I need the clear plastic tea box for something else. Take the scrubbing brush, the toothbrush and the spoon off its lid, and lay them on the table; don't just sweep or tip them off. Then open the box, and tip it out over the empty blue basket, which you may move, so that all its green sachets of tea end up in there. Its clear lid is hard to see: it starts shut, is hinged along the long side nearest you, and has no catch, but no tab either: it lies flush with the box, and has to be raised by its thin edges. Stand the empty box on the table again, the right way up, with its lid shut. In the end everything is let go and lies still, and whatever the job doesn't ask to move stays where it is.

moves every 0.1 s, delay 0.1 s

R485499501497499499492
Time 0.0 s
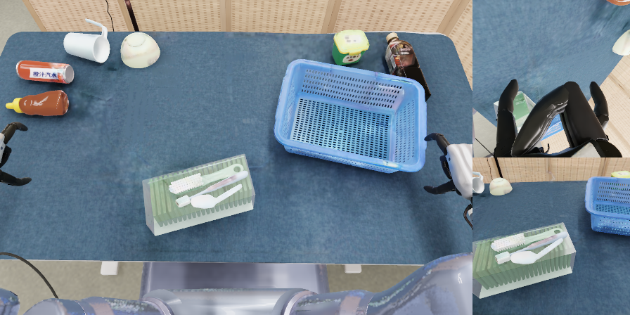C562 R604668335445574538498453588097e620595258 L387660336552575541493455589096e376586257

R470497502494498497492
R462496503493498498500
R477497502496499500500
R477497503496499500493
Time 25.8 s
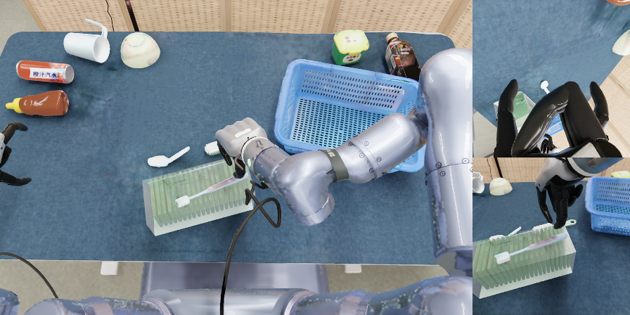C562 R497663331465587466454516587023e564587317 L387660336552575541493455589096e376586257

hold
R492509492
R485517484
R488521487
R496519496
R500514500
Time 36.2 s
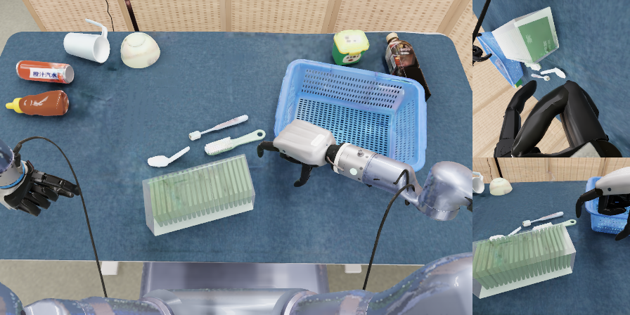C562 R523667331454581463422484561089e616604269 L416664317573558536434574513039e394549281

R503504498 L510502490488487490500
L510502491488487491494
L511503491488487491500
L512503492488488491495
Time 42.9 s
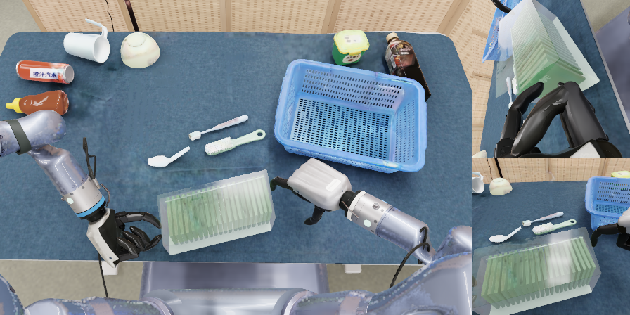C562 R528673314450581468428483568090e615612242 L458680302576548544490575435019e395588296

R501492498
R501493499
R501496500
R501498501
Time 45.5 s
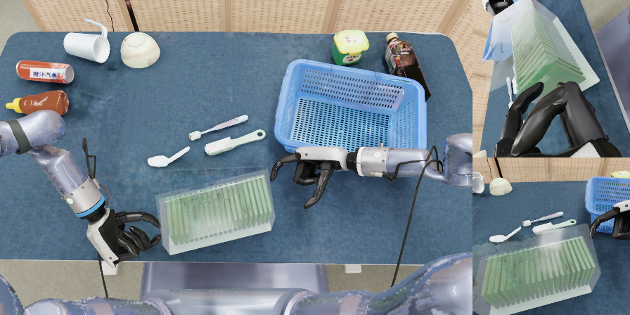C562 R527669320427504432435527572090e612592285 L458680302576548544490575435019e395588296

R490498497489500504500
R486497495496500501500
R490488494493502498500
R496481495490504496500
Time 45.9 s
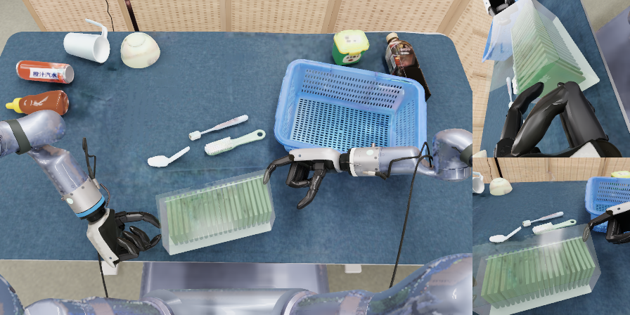C562 R523667318426491434435534568090e609591290 L458680302576548544490575435019e395588296

R500476495488506493500
R500474491485507492500
R501475489485506492500 L491501499499501498500
R502476488485505492500 L482503497498501496500
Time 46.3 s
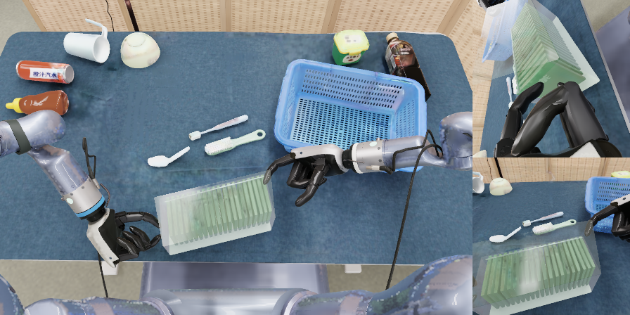C562 R522656315419484444445553564090e606575291 L458680302577547543490575435019e395589296

R502478487485505491500 L483507496496501494500
R502479485486505491500 L488509496494501491500
R502482482486504491500 L503508499494501491500
R503485481485504490500 L514508501494501493500
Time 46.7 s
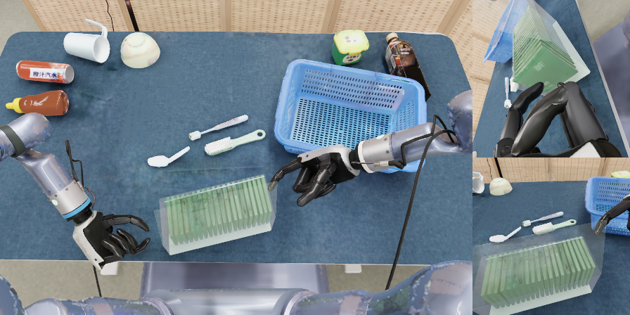C562 R522647309412482456458573554090e599558291 L452682301582542539495573431019e395597294

R503489480485503490500 L514503501497501496500
R503491479486502490500 L506502500
R503496478485502489500
R503499478485501489500
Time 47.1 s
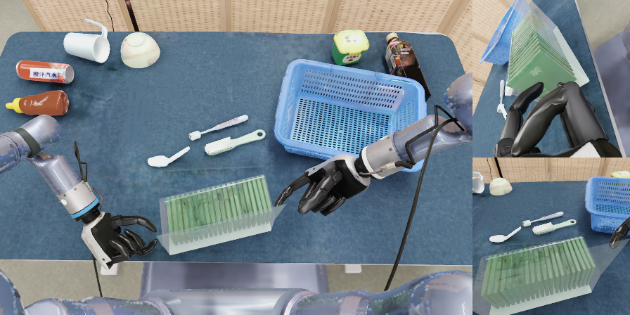C562 R523642301407485467473589537090e590547290 L455683301585539536498570428019e399603296

R503504479485501489500e484494506
R502508479485501490500e485499511
R502513482485499490500
R501516486485500489500
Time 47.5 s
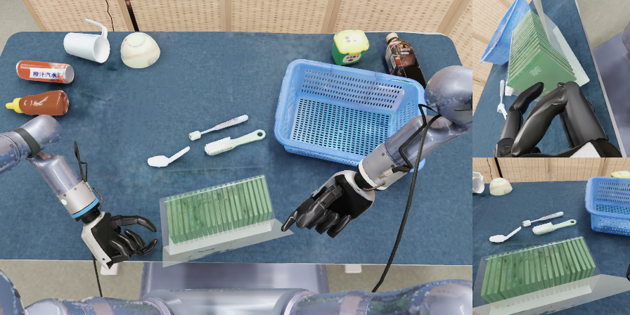C562 R524644293404492473488598516090e583545293 L455683301584539536498570429018e399603296

R508512494488499491500
R515506500491499493500
R514510510493504492495
R510514513493507490495
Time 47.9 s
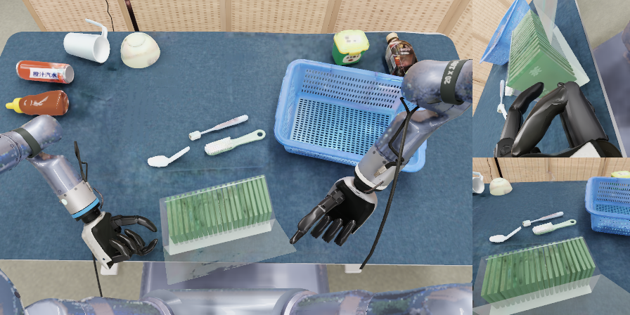C562 R527648292403500476500600500090e576548300 L455684301585539536498570429018e400603296

R504520514493509489488
R499523514492510488490
R497524514492510487486
R497524514492510487491
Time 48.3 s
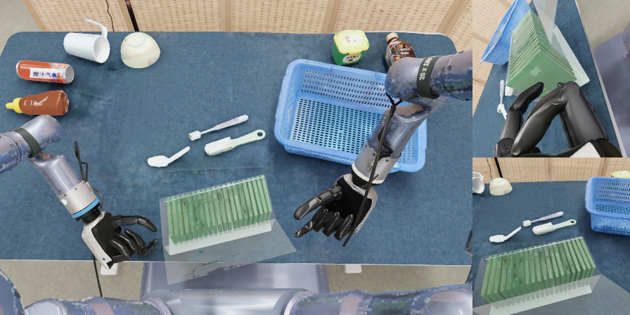C562 R528656299402515490516598488078e570553305 L455684301584539536498570429018e400603296

R497525513492510487486
R497525513492510487490
R496524513492510487487
R496525513492511487491
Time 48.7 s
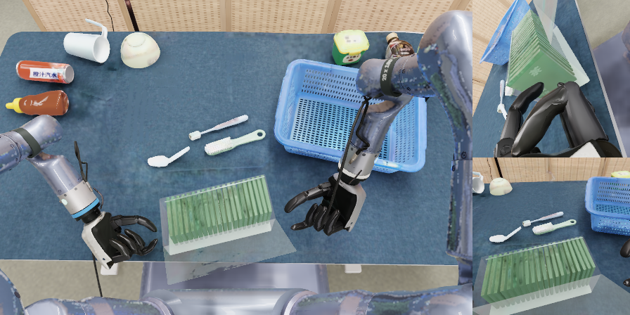C562 R526666305406533504531591473057e560561311 L455684301584539536498570429018e400603296

R495525512492511488487e484528511
R495525512491510488491e485531509
R496522510492509489487
R496519508493508490491
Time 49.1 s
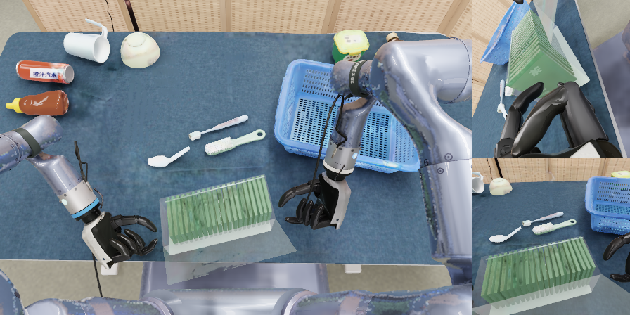C562 R524675311415550515540581457036e553572315 L455684301584539536498570429018e400603296

R498516507495506492500
R499509503497502496500
R500507502497502497490
R499509503497504496490
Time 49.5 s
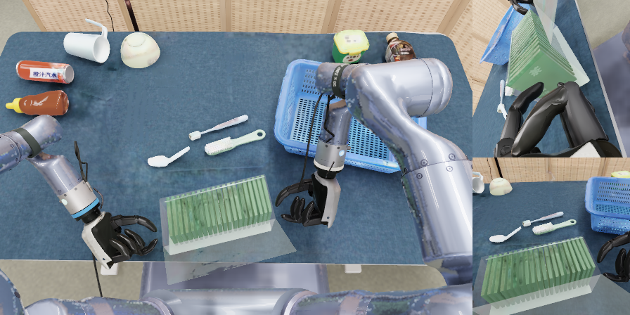C562 R523680314421559518544574448026e549581316 L455684301584539536498570429018e400603296

R498509503498503496500
R499507502498502496500
R499507503498503496500
R499507503497503497500
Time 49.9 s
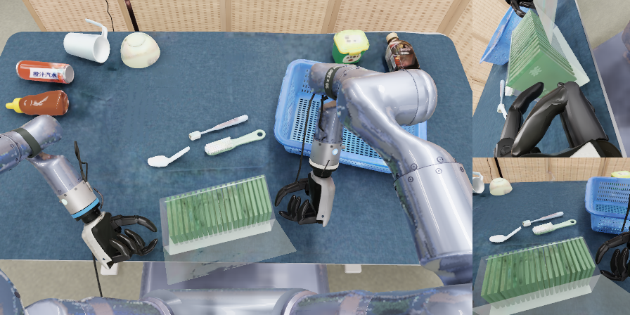C562 R522683316426564520545570444017e548586317 L455684301584539536498570429018e400603296

R499507503498502497500
R500505500
R500502499
hold
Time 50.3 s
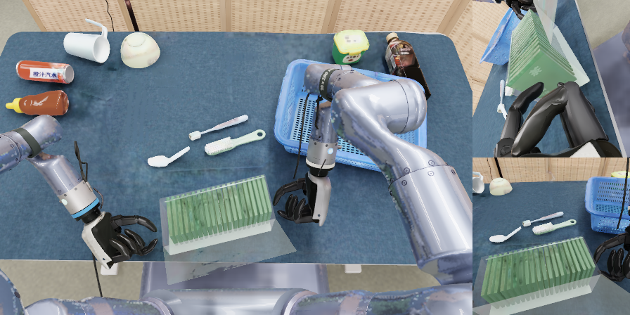C562 R521685317429567521545567441017e547590317 L455684301584539536498570429018e400603296

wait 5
R497501500 L503500501
R494501499 L507500501
R491500498 L509500501
R490500498 L509499500
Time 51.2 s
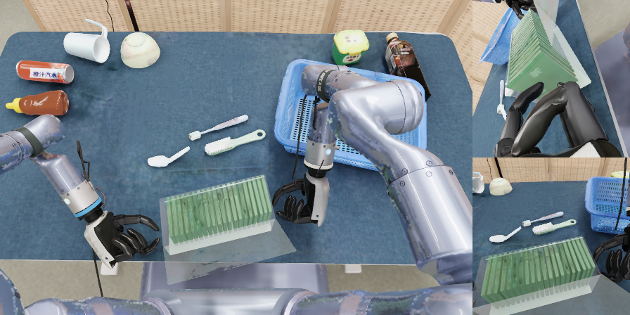C562 R520686316429567521546567441017e546590316 L457684301584539537498570429018e400603297

R491500498 L508499501
R491499498 L508499501
R491499498 L508499502
R491499498 L507498502
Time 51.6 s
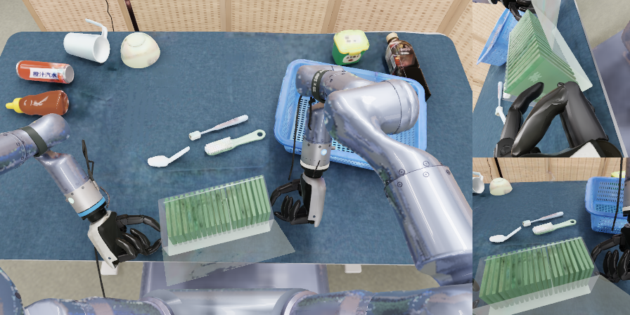C562 R519686316430569521547566442017e545589316 L458684301584541536497570428018e401603297

R492495498 L507494502
R492491498 L507490502
R491483499499501503500 L507483503
R491478500499501503500 L507477504501499497500
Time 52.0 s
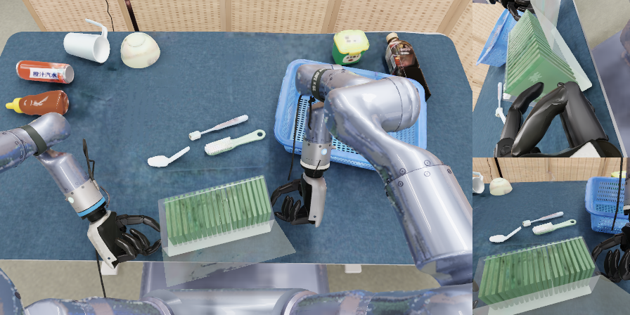C562 R520684316431569521548566442017e545587316 L458682301584542535496569428018e400601297

R491474499499501503500 L506473503501499497500
R490472499499501503500 L506471503
R490481499500501503500 L506481503
R490491499500501503500 L506491502
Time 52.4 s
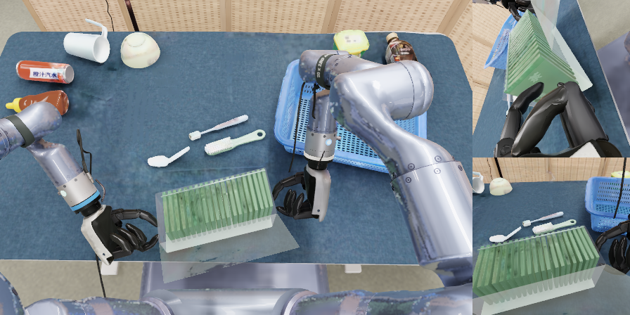C562 R520676316431569521548565441017e545581316 L458674301584541536496570429018e396595296

R490496499499501503500 L506495502
R490497499499501503500 L506495503
R490497498499500503500 L506496503
R490497498499500503500 L506496503
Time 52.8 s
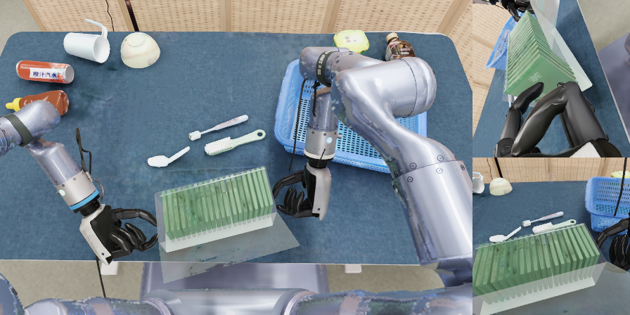C562 R520675316431569521548565441017e545579316 L458674301584541535496570429018e396595296

R490497498499501503500 L506496503
R491497497499501503500 L506495503
R491497497499501503500 L506495503
R490497499500501503500 L506496503
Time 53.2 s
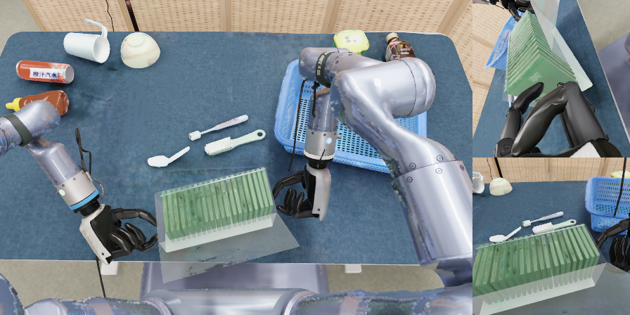C562 R520675316431569521548565441017e545580316 L458674301584541535496570429018e396595296

R490497499500500503500 L506496503
R490496499499500504500 L506496502
R490496499499501504500 L507496502
R491497498499501503500 L506496502
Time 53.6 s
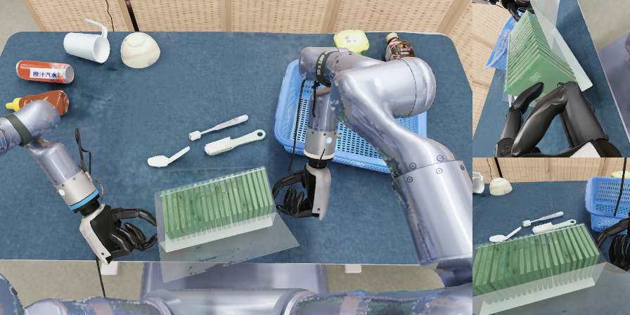C562 R520675316431569521548566441017e545579316 L458674301584541536496570429018e396594296

R490497498499501503500 L506496503
R490497498499501503500 L506496503
R490497498499501503500 L506496503
R492480505507502505500 L507479512508501500500
R493464512515503507500 L508463521515502501500
R495455520519504507500 L510455527520503501500
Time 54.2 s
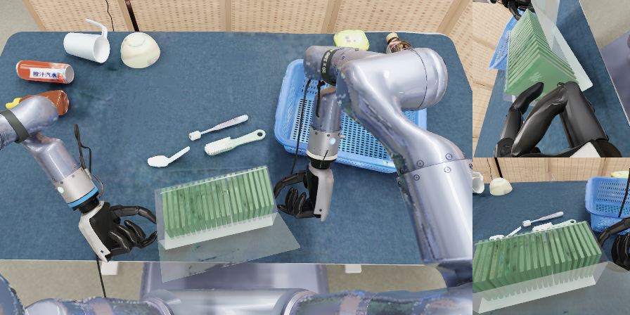C562 R520671317430566526546570445017e546572314 L459669303584540537494574433018e395590295

R497457520519504507500 L512456526520504501500
R502460519519504507500 L517459526520504501500
R506462518519504506500 L521462526519504501500
R513465518518504505500 L528465526519505501500
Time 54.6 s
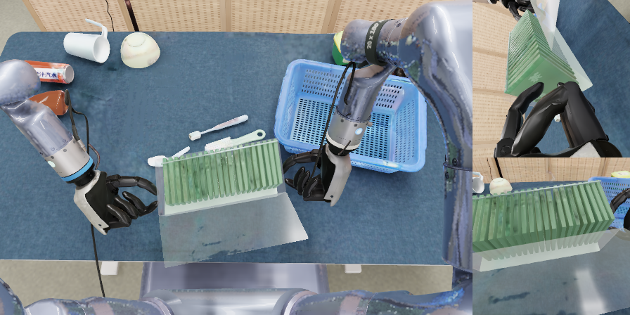C562 R524656325428552546538585463017e553549304 L461654313584534543487588455018e392573293

R517468518518504505500 L532467526520505501500
R519474516517503505500 L535471524518505499500
R519477513515503504500 L534475521516505499500
R515482510512503503500 L530480518513504499500
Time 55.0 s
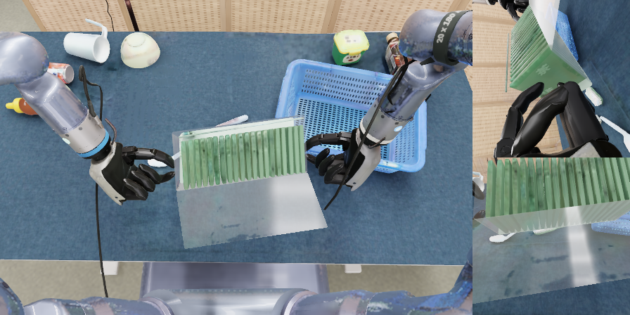C562 R533645332429536560533593484017e563538292 L471644323585527545481596478018e396563294

R516484510512502503500e525491479 L531481518513504498500
R518484512513502503500e527494479 L534482520514504498500
R518486511512502503500 L533482519513504498500
R517488512511502503500 L533484519513504498500
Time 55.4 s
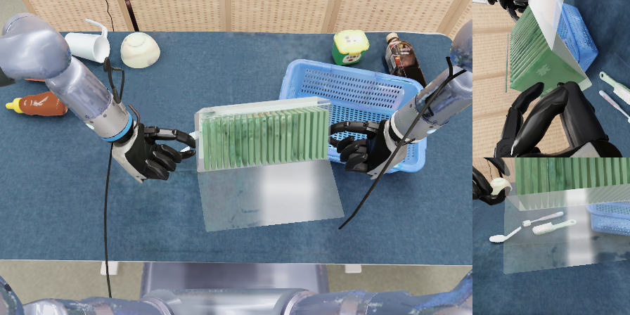C562 R543639337431523569531595500017e573534284 L480639331587521546478598496018e401560297

R519490514511502502500 L535486521514505498500
R519490514512503502500 L535488521513505498500
R518492514512503503500 L534490522512504498500
R518493516511503502500 L534491523512505498500
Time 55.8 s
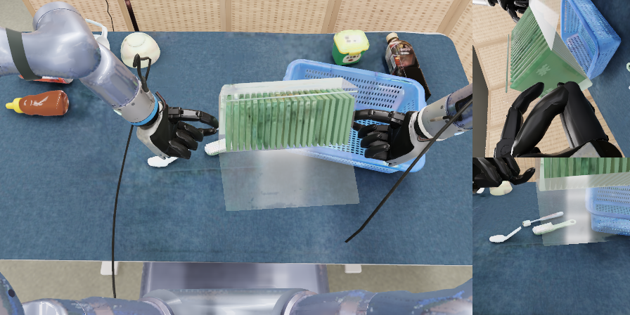C562 R554636344434510574531594515017e581534278 L491635340588514545477596515018e408558301

R519494517511503502500 L535491523512505497500
R518496517511502502500 L534493523512504497500
R519497518510503502500 L535493523512505497500
R519497518510503502500 L535494523512505497500
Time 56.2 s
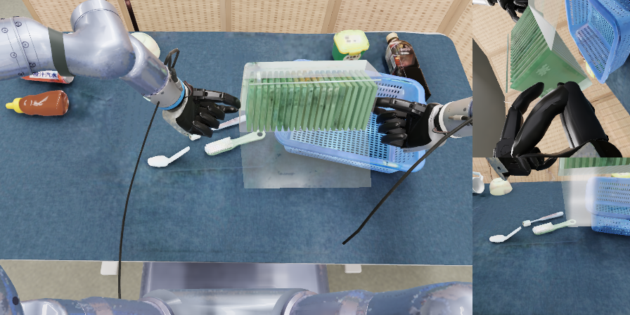C562 R564634352437497577531590529017e588537276 L501634351591507542478592532018e416559306

R518497518511503502500 L534495523511505497500
R518499518510504502500 L534496523511505497500
R518500519510504502500 L533496523511505497500
R517500519510503502500 L533497522510505497500
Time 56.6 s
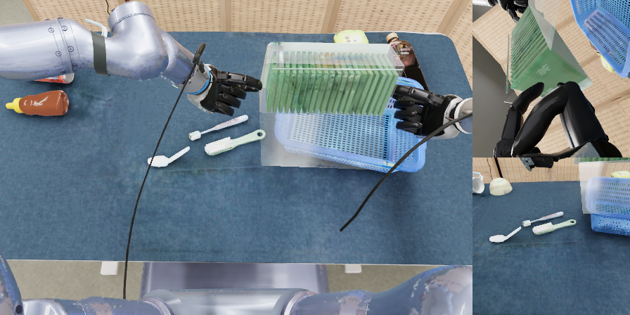C562 R574633360440485579534584542017e596543275 L511633362593500538481586548018e425563310

R517499519510503502500 L533498523510505497500
R517500519510502502500 L532498522510505497500
R516500519510502502500 L532498521510504497500
R516499519510502501500 L532498521510504497500
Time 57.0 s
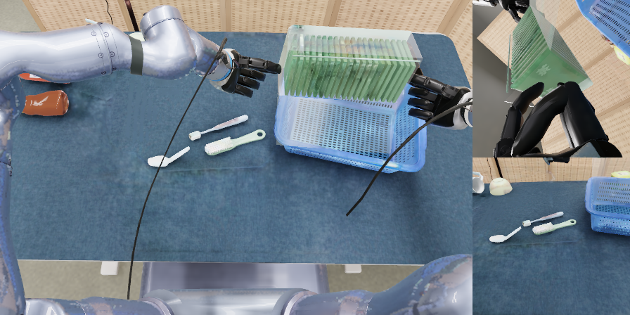C562 R584634368444473578537577552017e606553273 L521634373594493533485578561018e433568313

R514499518509502501500 L530499519509505498500
R506498511506501502500 L522498511506504498500
R502498508505500501500 L518498508505502497500
R502498510505499500500 L518497509505503497500
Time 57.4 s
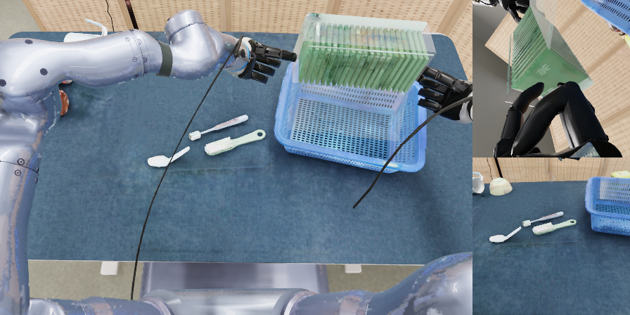C562 R592634374447466578539571558017e613563270 L529634381595489529488571569018e441573314

R503498509505499500500 L518498507504503498500
R500498507505499500500 L516497506503502498500
R499498506504499501500 L514497504503502498500
R498497505503498501500 L513497502502502498500
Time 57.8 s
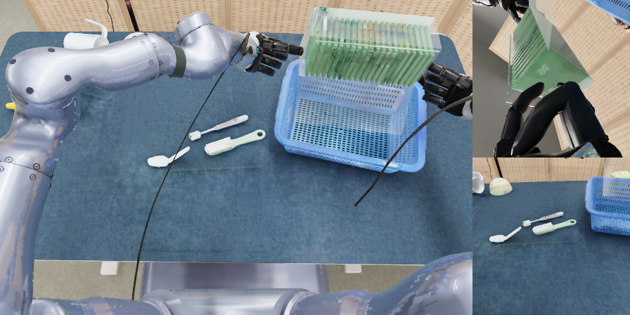C562 R595634378448462576541567562017e616569269 L533634386596487526489567574018e445577314

R497497504503498500500 L512498501502502498500
R496497504503498500500 L512497502502502498500
R496498504503499501500 L512497502503502498500
R496497504503499501500 L512497501502502498500
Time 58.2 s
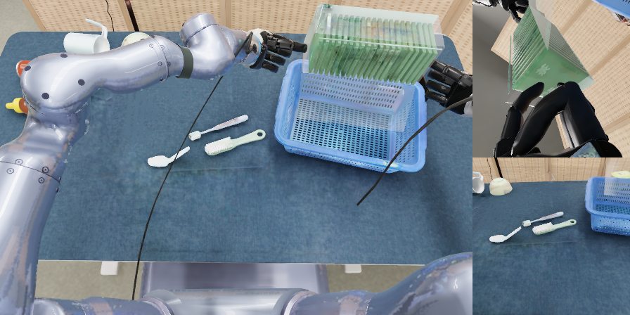C562 R598634379448459576542565563017e617573269 L535634388596485525490565576018e448579314

R494497502 L509498498
R493497501 L508497496
R492497501 L507497496
R492497501 L507497496
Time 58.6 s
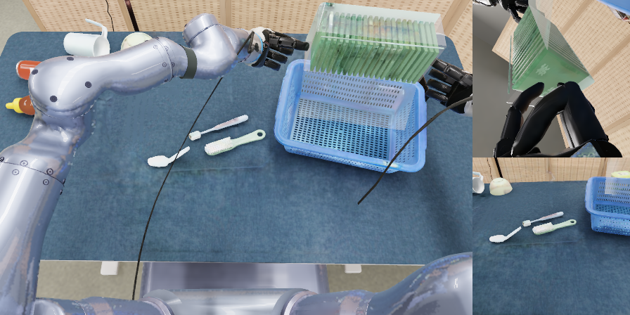C562 R598635380449458575542564564017e617576268 L536634389596485524491564577018e449580314

R492497500 L507497496
R492497500 L507497496
R491497500501497500500 L507497496
R491497500501497500500 L507497496
R491497500 L506497496
R491497500 L506497496
R492498505508497500500 L509499500507501497500
R493499509515497498500 L512501504514501496500
R495501509516499499500 L513506500517505498500
R496500509516499500500 L513507498516505499500
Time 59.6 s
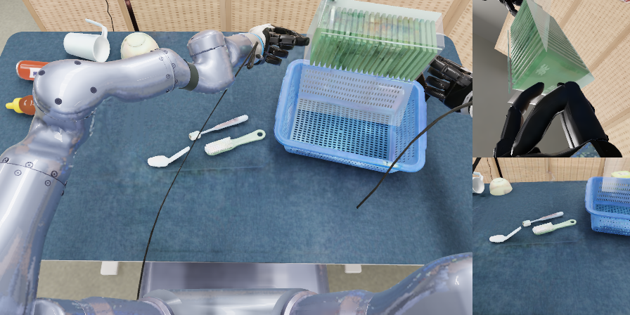C562 R599635383446452569544554572017e619589265 L537634393594478525491553584018e449582314

R494498508516498500500 L512506497515505499500
R493497506516498499500 L511506496514504498500
R490494504516497499500 L508504496513503498500
R489494502515497499500 L507504495512503498500
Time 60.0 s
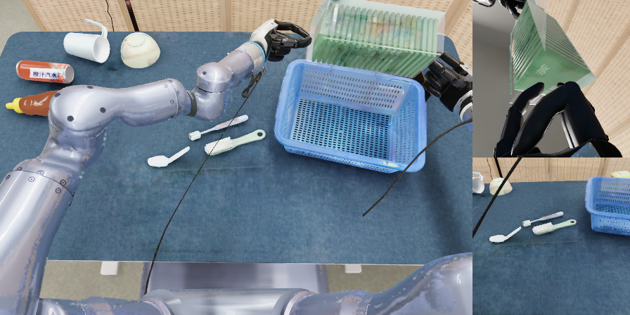C562 R600636386445440558546537581017e615612262 L538635395594471517493533594018e449593313

R489492501514497499500 L507502494511503498500
R490491500514497499500 L508501493510502498500
R490489499513497499500 L508499492510502498500
R489489498512497498500 L507499492510502499500
